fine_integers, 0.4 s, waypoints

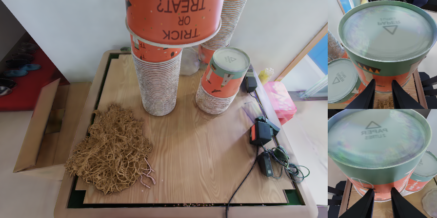R 492 -66 549, 3 83 -56, 100 -4 0, 25. L 490 86 556, 2 -84 -54, -100 -3 0, 25. Base. Camera 220 24 609, 52 0 -85, 0 -100 0
49193,-6596,54942,-16654,-16037,-8817,2549,49009,8623,55637,16476,-15975,8933,2535,0,0,0

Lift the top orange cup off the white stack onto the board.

44551,-7883,51577,-17083,-16108,-8755,2543,44925,7304,52464,16412,-16309,8793,2514,-2,-2,-1
